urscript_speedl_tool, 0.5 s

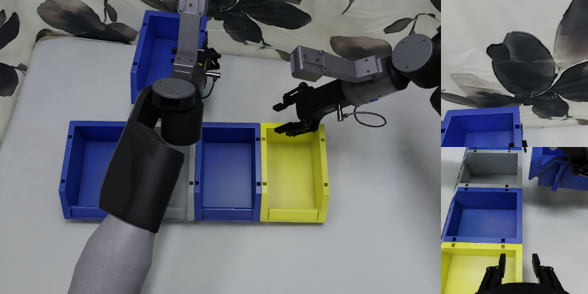R 114 736 359, -70 71 -2, 1 3 100, 38. L -39 710 495, 9 58 81, 99 3 -13, 10. Camera 850, 0 93 38, 100 0 0

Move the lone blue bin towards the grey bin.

speedl(in_tool([0.000, 0.000, 0.000, 0.00, 0.00, 0.00]), a=5) # right
rq_move(117) # right
speedl(in_tool([-0.087, 0.080, 0.079, 0.22, -0.02, -0.16]), a=5) # left
rq_move(255) # left
